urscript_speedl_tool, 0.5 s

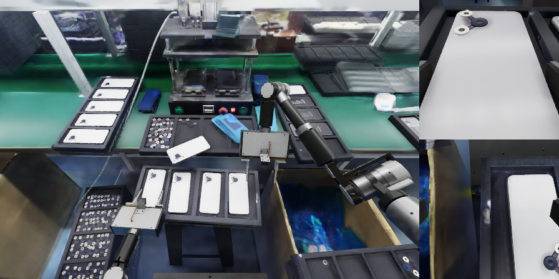R 172 606 341, -3 80 -60, -100 3 9, 82. L -227 719 339, 9 30 95, 100 -3 -8, 74. Base. Head 0 50. Camera 653, 0 76 65, 100 0 0

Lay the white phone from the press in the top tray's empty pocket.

speedl(in_tool([0.000, 0.000, 0.000, 0.00, 0.00, 0.00]), a=5) # right
rq_move(0) # right
speedl(in_tool([0.003, 0.000, 0.007, 0.00, 0.00, 0.00]), a=5) # left
rq_move(153) # left
set_base([0.000, 0.000, 0.000])
set_head([0.00, 0.00])
